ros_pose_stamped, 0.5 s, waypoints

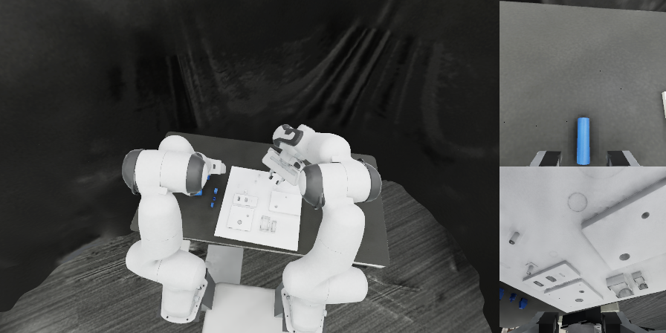R 458 -93 131, -58 43 -69, -60 -80 0, 30. L 503 243 84, 40 2 -91, 5 -100 0, 30. Camera -155 -14 1215, 53 3 -85, 10 -100 2
right_pose: {position: {x: 0.4578, y: -0.0933, z: 0.1310}, orientation: {x: -0.873, y: 0.290, z: 0.373, w: 0.123}}
right_gripper: {position: 0.0302}
left_pose: {position: {x: 0.5033, y: 0.2432, z: 0.0843}, orientation: {x: -0.978, y: -0.025, z: -0.207, w: 0.003}}
left_gripper: {position: 0.0295}

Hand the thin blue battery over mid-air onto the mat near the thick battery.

right_pose: {position: {x: 0.4577, y: -0.0932, z: 0.1308}, orientation: {x: -0.873, y: 0.290, z: 0.373, w: 0.123}}
right_gripper: {position: 0.0303}
left_pose: {position: {x: 0.5041, y: 0.2431, z: 0.0821}, orientation: {x: -0.978, y: -0.026, z: -0.207, w: 0.004}}
left_gripper: {position: 0.0294}
